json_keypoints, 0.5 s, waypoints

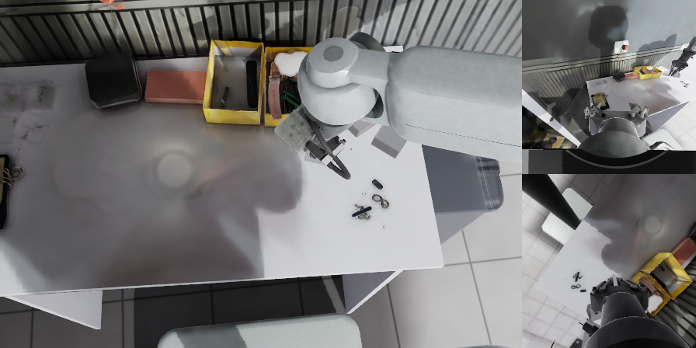R 477 -113 67, 13 0 -99, 76 64 10, 14. L 297 449 200, 75 -32 -58, -38 -93 2, 89. Camera 112 4 915, 36 -3 -93, -9 -100 0
{"right": {"points": [461.0, -112.9, 186.2, 464.3, -123.4, 65.5, 489.9, -101.7, 69.0]}, "left": {"points": [207.7, 486.8, 269.7, 276.8, 397.9, 201.0, 318.2, 499.1, 198.8]}}

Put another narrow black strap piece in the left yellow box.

{"right": {"points": [381.8, -204.3, 154.9, 366.8, -210.2, 34.8, 397.7, -199.5, 34.9]}}
